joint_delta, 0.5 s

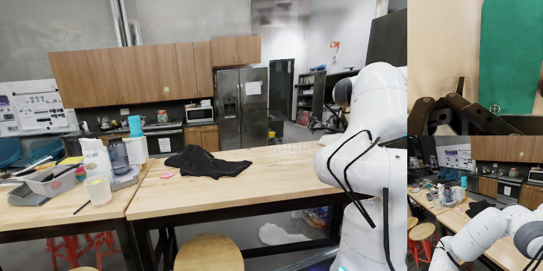R joints -53 43 -9 -81 10 123 -57, 367 -626 2, -1 1 -100, 15 99 1, 88. Camera -216 455 451, 94 -24 -25, -27 -96 -9

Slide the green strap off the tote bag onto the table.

R504492498485504512505499
